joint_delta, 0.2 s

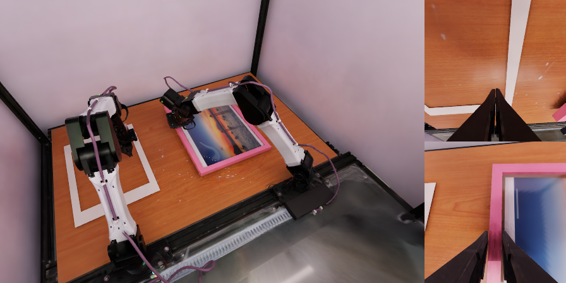R joints 37 135 104 -27 17 33, 489 0 48, 58 7 -81, 1 -100 -9, 20. L joints -9 125 102 -72 4 -8, 390 228 64, -11 -5 -99, -1 -100 5, 0. Camera -250 178 782, 59 -29 -76, -44 -90 0

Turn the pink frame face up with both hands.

R504516498479532492480 L493512513558472472500
